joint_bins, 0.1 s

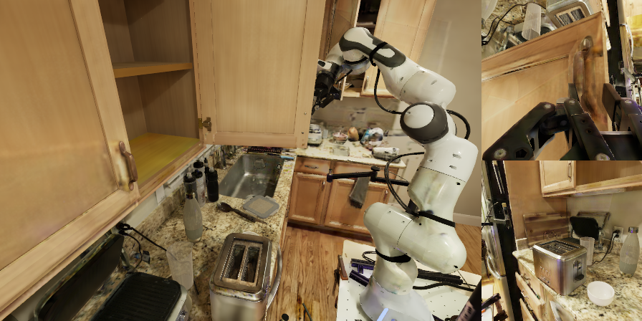R joints 57 -27 -91 -71 23 61 -97, 371 -271 634, 23 71 -67, -96 28 -3, 32. Camera 225 684 848, 38 -82 -43, -91 -42 0

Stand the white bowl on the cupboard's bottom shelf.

111 128 144 121 125 131 129 93
